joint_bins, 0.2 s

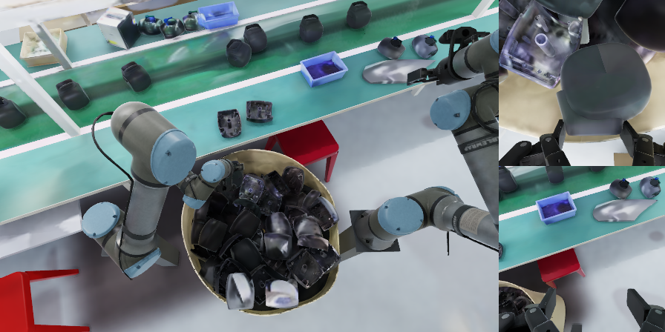R joints -73 -54 -112 -79 83 16, 367 -537 425, 47 0 -88, 0 -100 0, 88. L joints -133 -125 -139 21 101 138, 306 84 -48, 44 -15 -88, 0 99 -17, 70. Camera -239 13 1098, 43 -1 -90, -1 -100 0

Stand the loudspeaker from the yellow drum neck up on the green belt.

128 128 128 128 128 128 255 128 129 128 127 128 128 88
